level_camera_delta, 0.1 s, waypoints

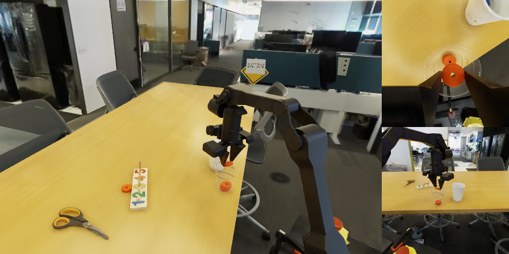R 140 436 666, 0 100 2, 81 -1 58, 33. Camera 559, 1 42 91, 100 -3 0

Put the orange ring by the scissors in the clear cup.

R499506499500500500494
